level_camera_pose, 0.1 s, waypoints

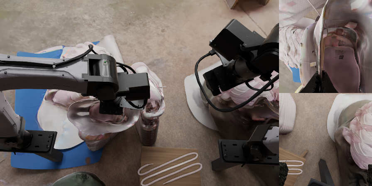R 250 519 316, 2 94 34, 91 -16 39, 93. L -83 601 284, -5 95 32, -6 31 -95, 5. Camera 1085, 0 89 46, 100 0 0
R562630329502594534591484539093 L479650321495595532494531405005

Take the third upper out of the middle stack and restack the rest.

R562630329502594534591484539094 L479652323500595530492530405000
